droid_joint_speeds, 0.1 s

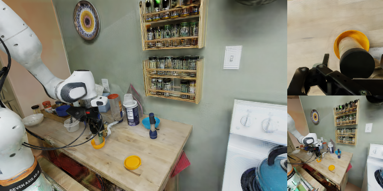R joints -3 -16 2 -168 2 152 7, 332 -9 84, 0 0 -100, 18 98 0, 86. Camera -72 -617 540, 77 53 -36, 54 -84 -8

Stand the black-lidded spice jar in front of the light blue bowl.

[0.00, 0.00, 0.00, 0.00, 0.00, 0.00, -0.02, 0.46]
